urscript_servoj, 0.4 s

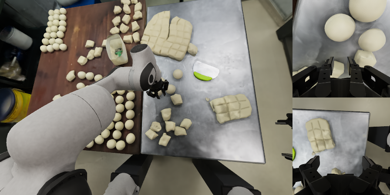R joints 1 -40 1 -153 1 114 44, 336 -293 319, 2 1 -100, -100 -3 -2, 85. L joints 0 33 -18 -106 -9 122 -87, 532 92 81, -34 -21 -92, 53 -85 0, 28. Camera 368 54 763, 21 18 -96, 4 -98 -17
servoj([0.0157, -0.7060, 0.0144, -2.6700, 0.0180, 1.9820, 0.7755]) # right
rq_move(0) # right
servoj([0.0019, 0.5794, -0.3055, -1.8578, -0.1525, 2.1301, -1.5259]) # left
rq_move(171) # left

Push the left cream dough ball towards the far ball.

servoj([-0.0039, 0.6077, -0.2993, -1.8608, -0.1382, 2.1755, -1.5147]) # left
